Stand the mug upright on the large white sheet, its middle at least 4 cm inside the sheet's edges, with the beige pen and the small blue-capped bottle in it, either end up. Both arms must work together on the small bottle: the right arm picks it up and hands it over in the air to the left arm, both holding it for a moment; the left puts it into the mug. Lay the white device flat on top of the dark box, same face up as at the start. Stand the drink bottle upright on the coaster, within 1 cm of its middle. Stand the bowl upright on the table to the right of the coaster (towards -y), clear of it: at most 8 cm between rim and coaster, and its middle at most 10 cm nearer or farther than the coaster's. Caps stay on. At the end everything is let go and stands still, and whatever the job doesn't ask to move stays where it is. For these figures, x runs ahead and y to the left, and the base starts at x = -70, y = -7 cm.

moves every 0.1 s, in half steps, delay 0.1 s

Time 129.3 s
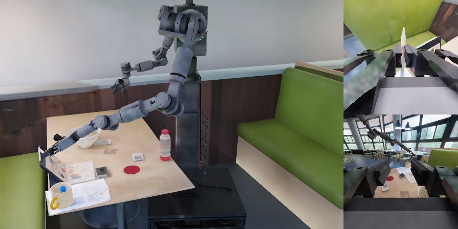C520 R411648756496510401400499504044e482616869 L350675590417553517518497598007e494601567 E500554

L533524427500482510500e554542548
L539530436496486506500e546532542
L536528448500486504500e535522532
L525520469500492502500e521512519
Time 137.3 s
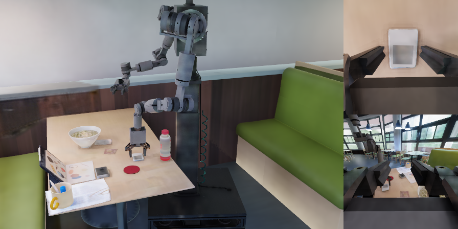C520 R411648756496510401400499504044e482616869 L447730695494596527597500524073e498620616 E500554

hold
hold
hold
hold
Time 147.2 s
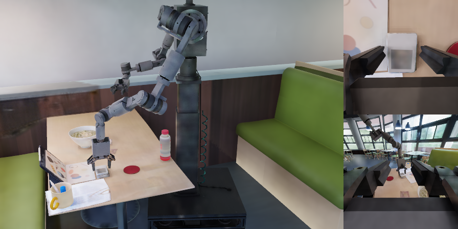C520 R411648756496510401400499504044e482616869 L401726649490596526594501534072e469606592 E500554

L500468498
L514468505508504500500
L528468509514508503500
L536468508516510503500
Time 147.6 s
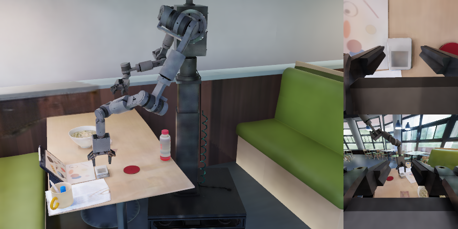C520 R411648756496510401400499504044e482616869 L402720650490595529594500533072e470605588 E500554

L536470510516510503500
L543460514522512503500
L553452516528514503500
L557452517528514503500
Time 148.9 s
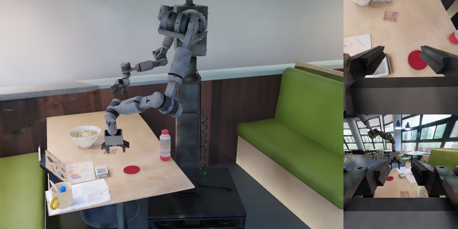C520 R411648756495510401400499505044e482616869 L427704658496579561600499509072e490601568 E500554

L798474604530538499500e633494471
L775446595532532499500e623484475
L682454557520516497500e585484483
L573480519506504496500e536492493
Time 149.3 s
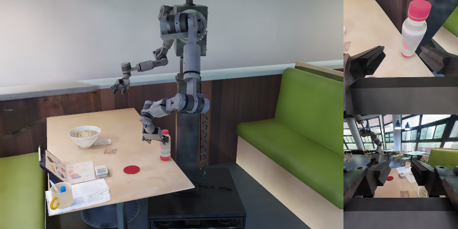C520 R411648756495510401400499505044e482616869 L483697678513566574599500483072e512600564 E500554

L514496503
hold
hold
hold
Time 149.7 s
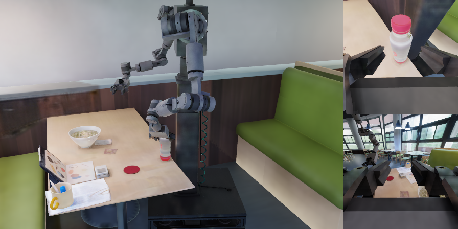C520 R411648756496510401400499504044e482616869 L488695680514564575598500483072e517599563 E500554

L500510510e498508510
L499528532e495524530
L498530536e494526534
L499514520e497512516
L500502506
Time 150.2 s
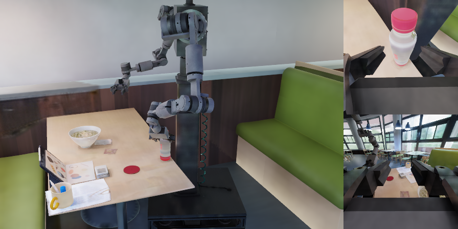C520 R411648756496510401400499504044e482616869 L488700685514564576599499483072e516603568 E500554

hold
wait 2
L501514514e499510514
L508538542e498528540
L510540548e498530546
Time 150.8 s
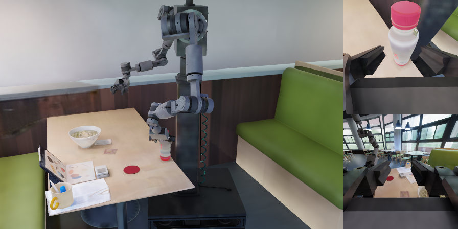C520 R411648756496510401400499504044e482616869 L488703687513565575599499483072e516604570 E500554

L505516526e499514522
L502502508
hold
hold
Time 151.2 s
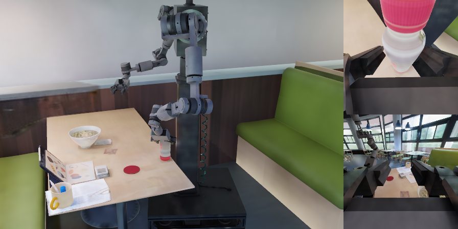C520 R411648756496510401400499504044e482616869 L490706693514564575599499483072e516608575 E500554

hold
L500500500502500500484
L500500500502500500484
L500500500500500500487
L500500500500500500495
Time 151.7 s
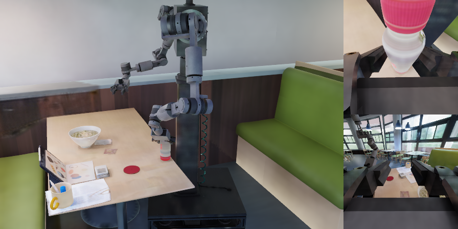C520 R411648756496510401400499504044e482616869 L490706693514564576598499483062e515608575 E500554

L500500500500500500495
L500500500500500500495
L500490500500500500505
L500480500
L500468500
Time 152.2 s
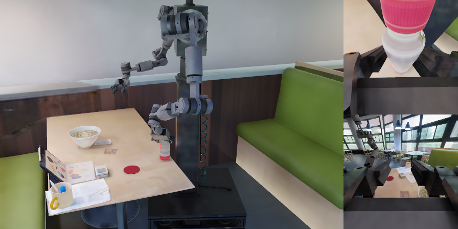C520 R411648756496510401400499504044e482616869 L489704693513564576599500483062e516607575 E500554

L500456500
L492460492500494502500
L483468485500486502500
L483474485500482500500
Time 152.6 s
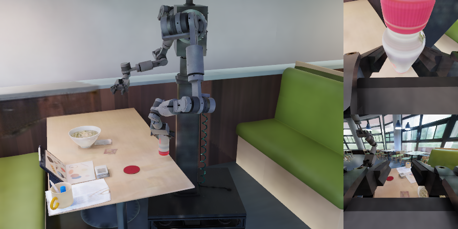C520 R411648756496510401400499504044e482616869 L488696692510564576599500486062e519605571 E500554

L483478487500482500500
L490488492500490500500
L498498498
hold
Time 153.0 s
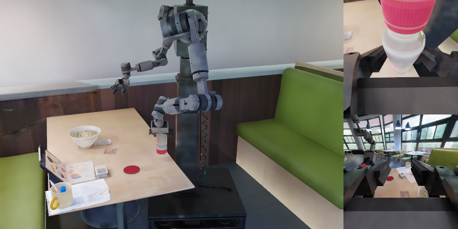C520 R411648756496510401400499504044e482616869 L485693689503564577600500496062e525602569 E500554

hold
L443512475500480498500e504500500
L316536402498436498500e512498499
L238548322498406498500e518496497
L298538329500424500500e514498499
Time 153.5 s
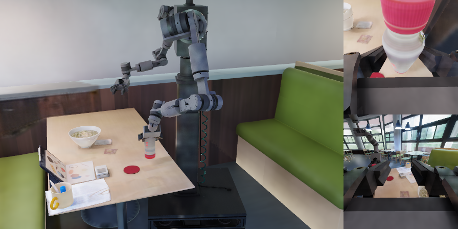C520 R411648756496510401400499504044e482616869 L459697675480565574596499527062e527602569 E500554

L420514420500468500500e506500500
L487502487500494500500
hold
hold
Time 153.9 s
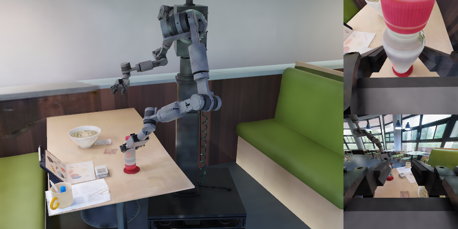C520 R411648756496510401400499504044e482616869 L440701658462565566587500550062e528602569 E500554

hold
L502502502
L502504504
L502506504
L504504504
L504504504
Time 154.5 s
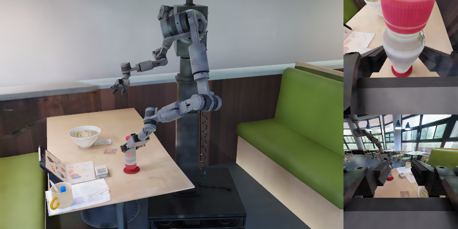C520 R411648756496510401400499504044e482616869 L441701659462565566587500550062e528602569 E500554

L504504504
L502504504
L502506502
L500506500
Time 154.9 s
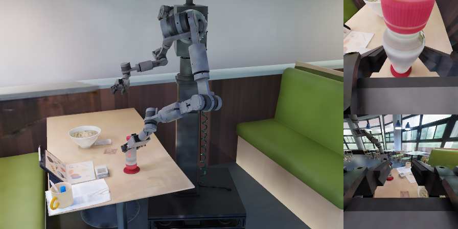C520 R411648756496510401400499504044e482616869 L441702660462564566587500550062e529603570 E500554

L500506500
L500506500
L500506500
L500508500
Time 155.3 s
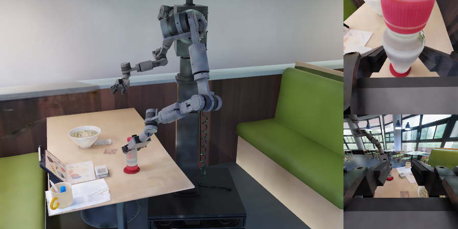C520 R411648756496510401400499504044e482616869 L442703660463565566587499550062e529603570 E500554

L498506500
L498506500
L500508500
L500506500
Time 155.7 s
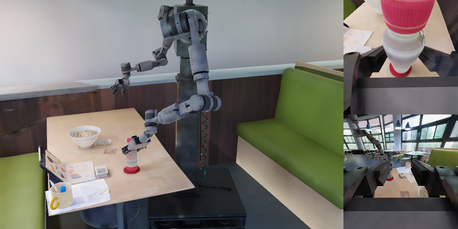C520 R411648756496510401400499504044e482616869 L442705660462565566587499550062e528603570 E500554

L500500500
hold
hold
L502498500
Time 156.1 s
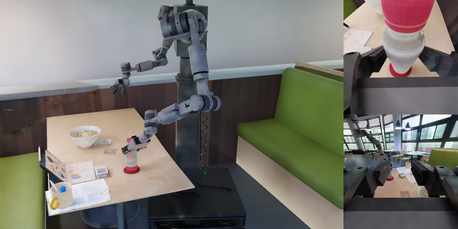C520 R411648756496510401400499504044e482616869 L442705660462564567587499550062e528603570 E500554

L502496500
hold
hold
hold
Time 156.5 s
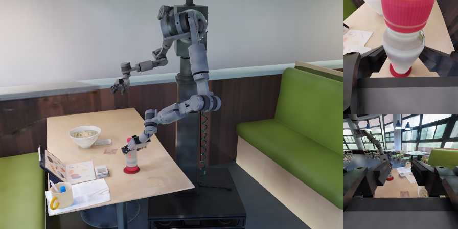C520 R411648756496510401400499504044e482616869 L442704660462564567587499550062e528603570 E500554

L500500500500500500514
L500502498500500500513
L500502498500500500511
L500500500500500500505
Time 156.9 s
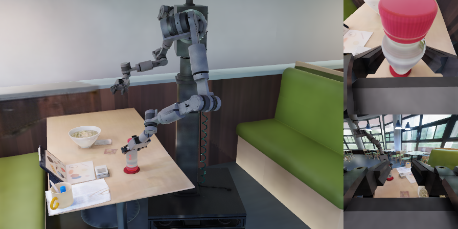C520 R411648756496510401400499504044e482616869 L442704660462564567587499550071e528603570 E500554

hold
hold
hold
L509488486
L515474473
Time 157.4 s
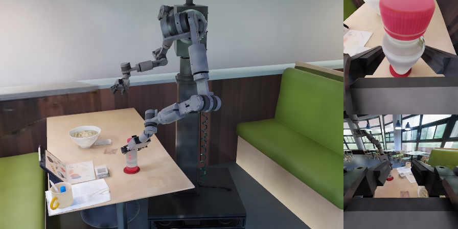C520 R411648756496510401400499504044e482616869 L442704660462564567587500549073e529602569 E500554

L526456453
L537442440
L535454443
L528464457
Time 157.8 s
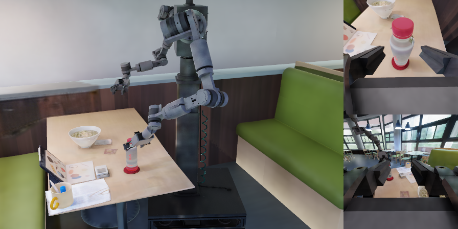C520 R411648756496510401400499504044e482616869 L447694650462564567587500550073e534594561 E500554

L522470465
L519474471
L511488484
L502500496
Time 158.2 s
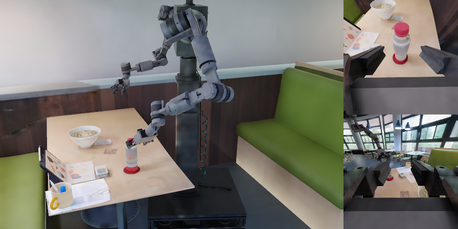C520 R411648756496510401400499504044e482616869 L452688643462564567587499550073e538587556 E500554

hold
hold
R500508496504498500500e496500500
R501534486512496505500e486502491
R497564476521492513500e475502481
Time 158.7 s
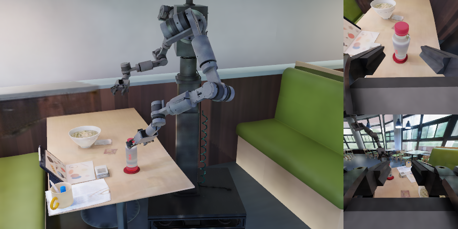C520 R412650755497512401400499503044e481616868 L452688643462564566587499550073e539586555 E500554

R495590470529488517500e463502472
R489610472537484524500e454500464
R479620477543482530500e446498458
R466620489546480536500e444494456
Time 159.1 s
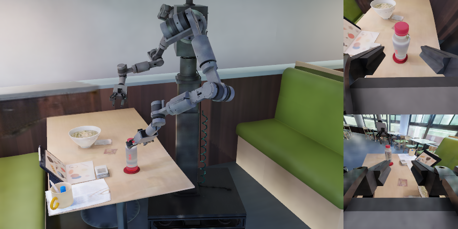C520 R410671750502536407402485492044e473615862 L452688643462564566587499550073e539586555 E500554

R452614502550476540500e440490453
R433600515550474544500e438486451
R419582524548474546500e440484453
R407560528544476544500e446482458
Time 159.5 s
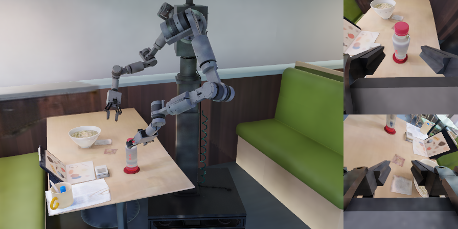C520 R398694752501568427414463465044e460613852 L452688643462564566587499550073e539586555 E500554

R407538528538478542500e452482462
R415520526530482535500e463484470
R431506519523486527500e471486477
R457502512513492517500e483492487
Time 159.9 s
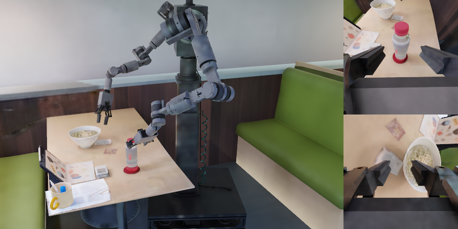C520 R382702757490583445431454444044e452610845 L452688643462564566587499550073e539586555 E500554

R484500503506496506500e494498496
hold
hold
hold
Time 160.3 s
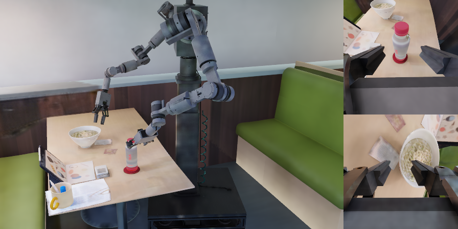C520 R376701758485585450437453439044e449608843 L452688643462564566587499550073e539586555 E500554

hold
R498508496e498500494
R495526486e493498474
R491540474e490494454
R491546472e486492445
R493540478e488490449
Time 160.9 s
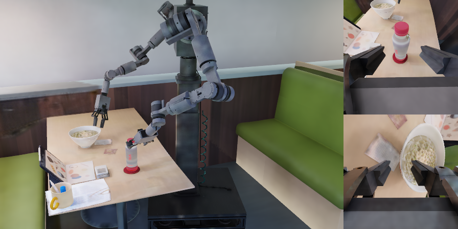C520 R375708755485585450437453438044e448607837 L452688643462565566587499550073e539586555 E500554

R495526486e493494466
R496510492e497498484
hold
hold
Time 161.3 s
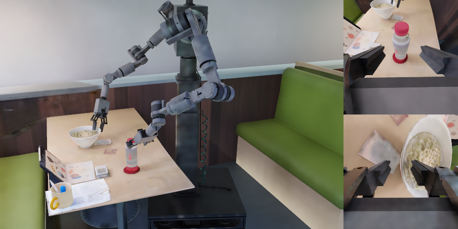C520 R374713753486585450437453438044e446606830 L452688643462565566587499550073e539586555 E500554

hold
hold
R500500500500500500460
R500500500500500500460
R500500500500500500468
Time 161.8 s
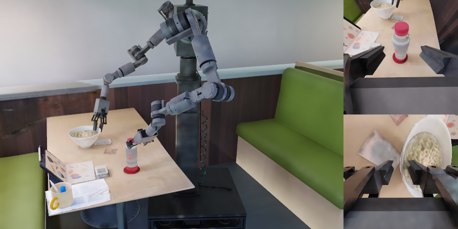C520 R374713753486585450437453438033e446606830 L452688643462565566587499550073e539586555 E500554

R500500500500500500488
R502502502500502500495
R502502500500502500495
R502502500500500498495
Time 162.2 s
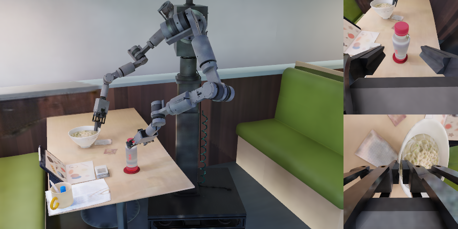C520 R373712752485585449438452438005e446606830 L452688643462565566587499550073e539586555 E500554

R500484500
R500468500
R502448502
R498430502
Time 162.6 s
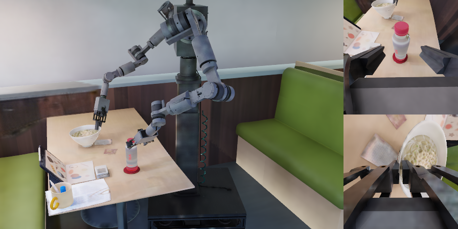C520 R375709753487586450435455439005e446606833 L452688643462564566587499550073e539586555 E500554

R504440496500490504496
R514458491500484504496
R519470489500482502496
R517472487498480502496
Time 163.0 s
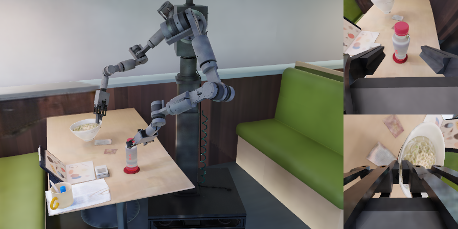C520 R377698752490586450441454434005e446606839 L452688643462564566587499550073e539586555 E500554

R509482488498488502496
R500494494
hold
R498496498
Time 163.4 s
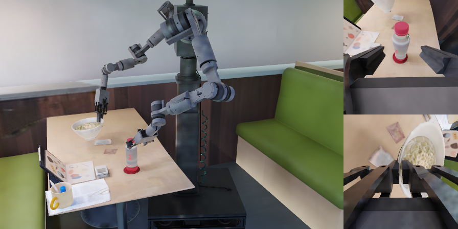C520 R379695751493586449445454430005e445606839 L452688643462564566587499550073e539586555 E500554

R496496498
R498498496
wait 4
R595524440502476500496e523516475
R781552340502428498496e569542431
R724536375500444498496e552532444
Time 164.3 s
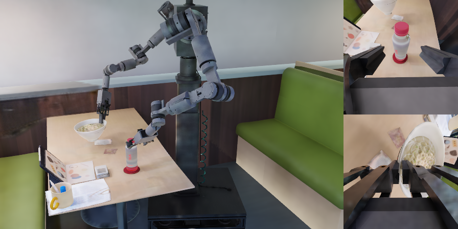C520 R394698741499586449457453423005e448607837 L452688643462565567587499550073e539586555 E500554

R669518417498462498496e544522462
R590508456500478502495e523510477
R537504486500490500495
hold
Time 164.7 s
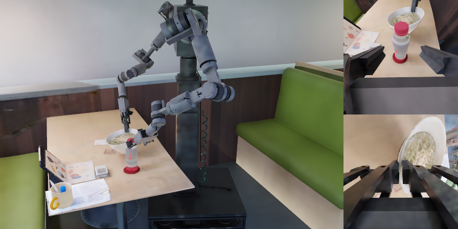C520 R428702724515586450480453414005e457612828 L452688643462564566587499550073e539586555 E500554

hold
hold
hold
R502508500
R502516500
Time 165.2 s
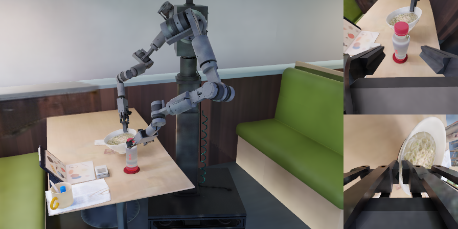C520 R427703725514586451479454414005e457612828 L452688643462564566587499550073e539586555 E500554

R502518500
R500516500
R500514500
R500512500
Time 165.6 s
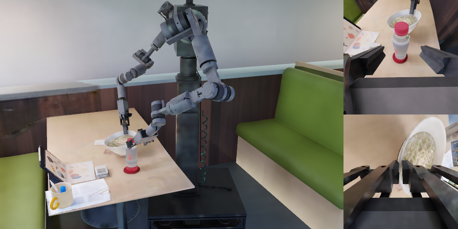C520 R427706725514586451479454414005e457612827 L452688643462564566587499550073e539586555 E500554

R502512498
R500510498
R500510500
R500510502
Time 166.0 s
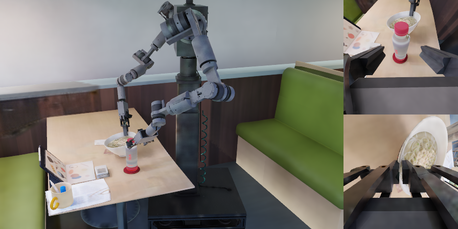C520 R427708724514586450479454414005e457612826 L452688643462564566587499550073e539586555 E500554

R500508502
R500508500
R500510502
R502510502
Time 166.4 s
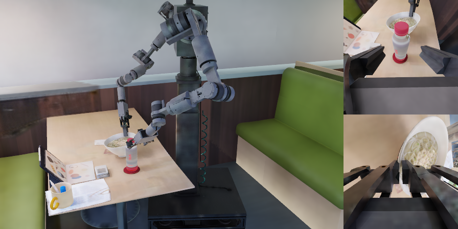C520 R427709724514585450480453414004e458612825 L452688643462564566587499550073e539586555 E500554

R500508502
R500508502
R502510502
R500510502
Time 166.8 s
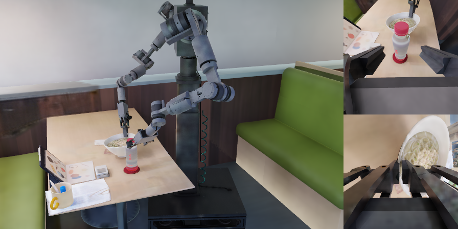C520 R427710723514585450480453414004e458612825 L452688643462564566587499550073e539586555 E500554

R500510502
R500510504
R502508504
R502506504
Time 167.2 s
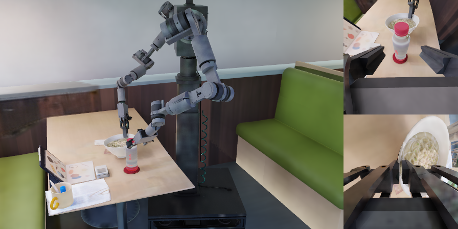C520 R426711722514585449481451415005e458612824 L452688643462564567587499550073e538586555 E500554

R500504504
R500504506
R502504506
R502506504
R500506504
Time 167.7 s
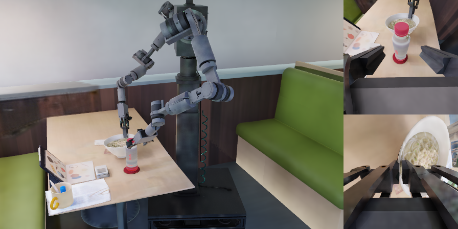C520 R427711722513585449480451415005e458612824 L452688643463564567587499549073e538586555 E500554

R500504504
R502502504
R500504504
R500504504
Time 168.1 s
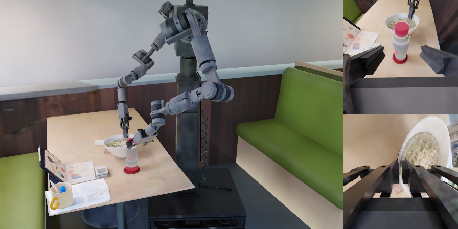C520 R427711722514585449480452415005e458612824 L452688643463564567587499549073e538586555 E500554

R500502504
R502504504
R502504504500500498535
R500502504500500498535
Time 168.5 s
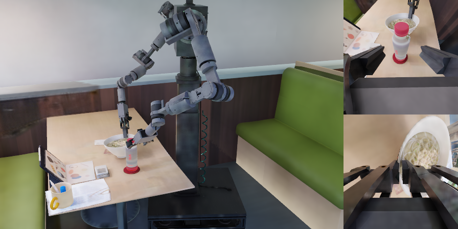C520 R427711722514585449480452415005e458612824 L452688643463564567587499549073e538586555 E500554

R500502504502500500529
R500502500500500500509
hold
hold
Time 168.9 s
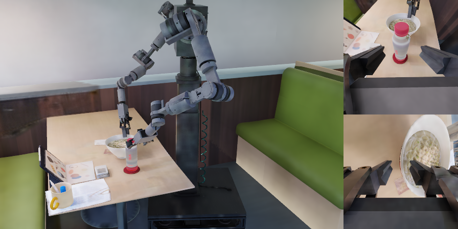C520 R427712724514585450479453414039e458612824 L452688643463564567587499549073e538586555 E500554

hold
R498490506
R496478512
R493466522
